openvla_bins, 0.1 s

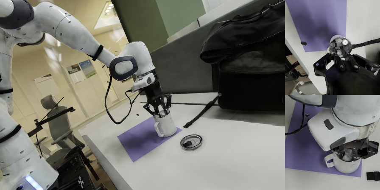R 96 100 659, 38 90 18, 89 -42 19, 29. Camera 352, -39 -90 -20

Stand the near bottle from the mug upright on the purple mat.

128 128 128 128 128 128 85
